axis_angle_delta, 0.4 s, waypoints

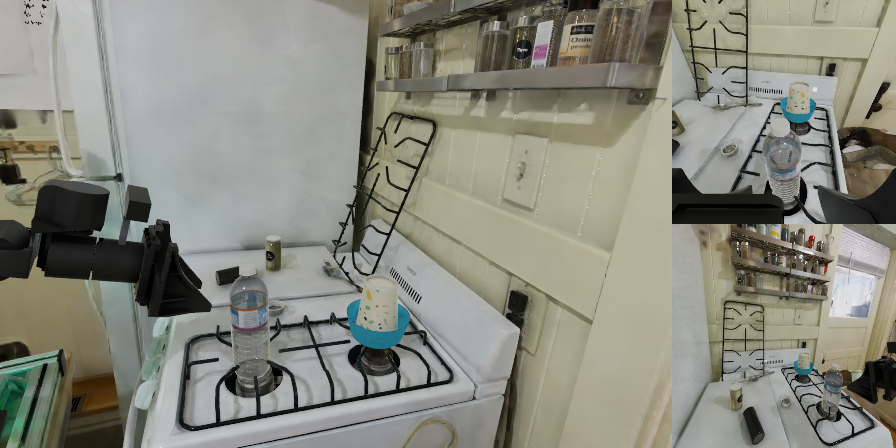R 314 -4 180, 96 -2 -28, -2 -100 0, 74. Camera 232 -559 482, 47 82 -32, 87 -48 5

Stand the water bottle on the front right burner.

position: -0.4 0.2 -0.7; rotation: 0.25 0.87 -0.43 0.6; gripper: 7.4
